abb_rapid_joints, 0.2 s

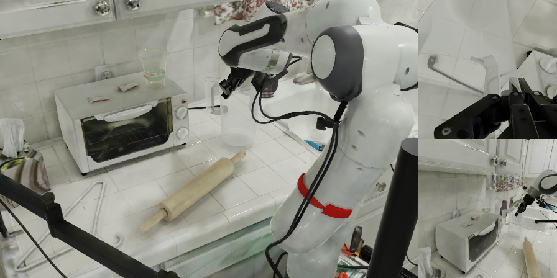R joints 2 -19 -30 -138 10 147 -43, 505 -235 203, 49 1 -87, -11 99 -5, 5. Camera -347 642 823, 61 -58 -54, -69 -73 0
MoveAbsJ [2.4,-18.9,-30.1,-137.8,9.8,146.8,-42.8], vmax, fine, tool0;
g_MoveTo 5.4;

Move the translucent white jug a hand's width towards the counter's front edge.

MoveAbsJ [0.6,-23.6,-29.4,-142.6,8.1,147.4,-42.6], vmax, fine, tool0;
g_MoveTo 0.1;
